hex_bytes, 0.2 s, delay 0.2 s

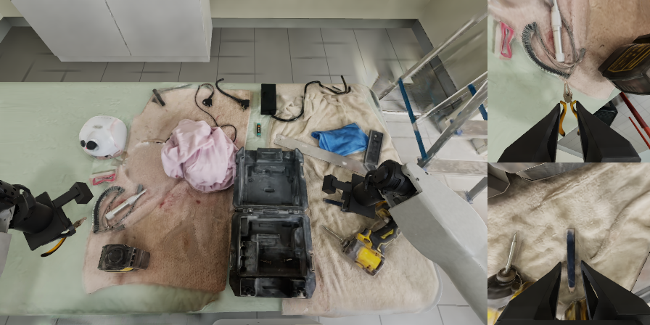R 296 660 206, -13 99 5, 29 -1 96, 32. L -413 579 120, 0 100 0, 65 0 -76, 26. Camera 678, 1 89 46, 100 -1 0

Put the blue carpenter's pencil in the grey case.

80B80282C8018007FFA218C28B66E37FC7F392AC6A
